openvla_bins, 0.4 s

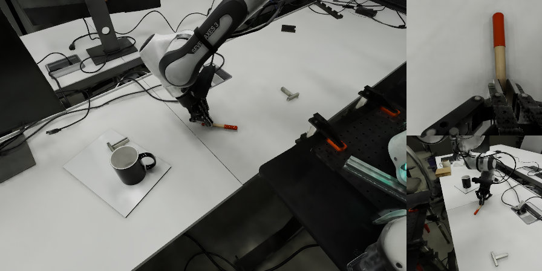R 22 -48 830, 54 62 56, -25 76 -60, 11. Camera 633, -3 -63 -77

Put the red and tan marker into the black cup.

127 109 105 128 128 128 1
